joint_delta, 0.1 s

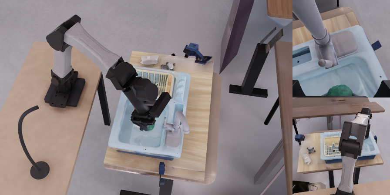R joints -24 106 85 -35 -3 -4, 406 -177 77, 53 -19 -83, -34 -94 0, 40. Camera 515 -785 1109, -11 57 -81, 98 18 0

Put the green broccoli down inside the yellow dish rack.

R518475588396510514495
